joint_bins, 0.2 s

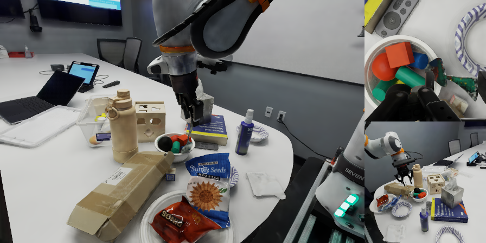R joints -2 1 30 -137 -21 128 -31, 421 162 197, -1 -32 -95, -95 29 -8, 48. Camera 69 566 444, 63 -64 -43, -69 -72 6

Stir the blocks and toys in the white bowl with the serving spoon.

131 120 129 135 136 114 123 146
